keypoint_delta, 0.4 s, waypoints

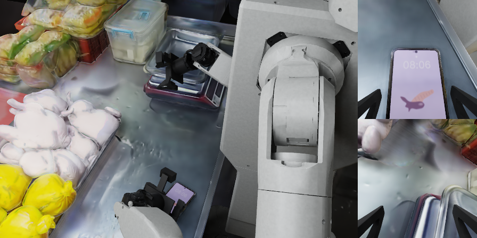R -74 729 965, -77 60 23, -4 -39 92, 89. L -23 881 531, 47 70 54, 80 -8 -60, 89. Camera 911, 0 70 71, 100 0 0

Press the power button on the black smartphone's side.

R500500500500499504501502496 L506507496501499500501499500
